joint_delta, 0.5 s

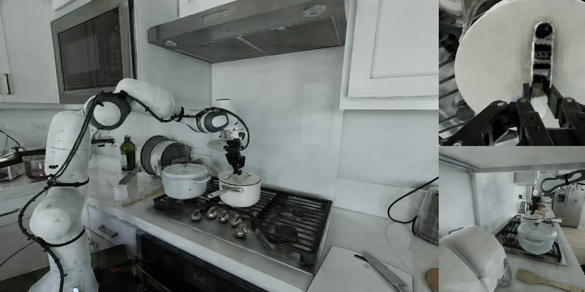R joints -13 10 12 -98 -6 122 4, 674 -32 188, 22 -4 -97, 7 100 -2, 22. Camera 69 -796 477, 54 83 -17, 84 -55 0

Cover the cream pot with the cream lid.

R503499499492482511509478
